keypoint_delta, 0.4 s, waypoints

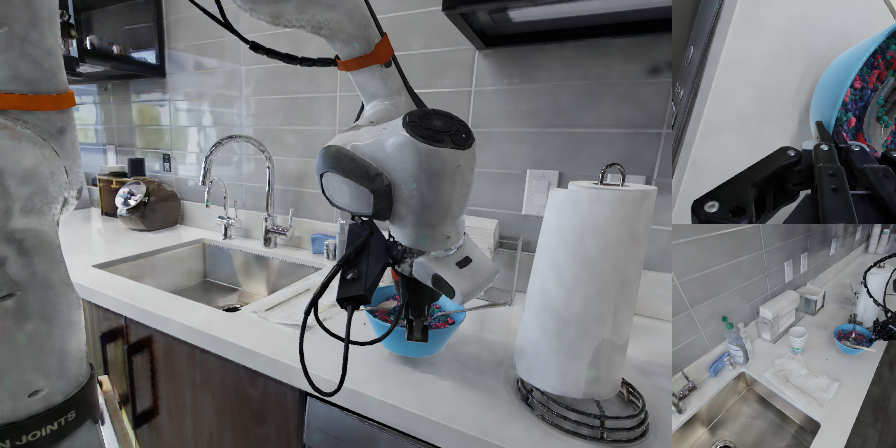R 126 284 543, 8 88 47, 14 -48 87, 4. Camera 370, 1 21 98, 100 -3 0

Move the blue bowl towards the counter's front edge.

R481501467496497505494501497
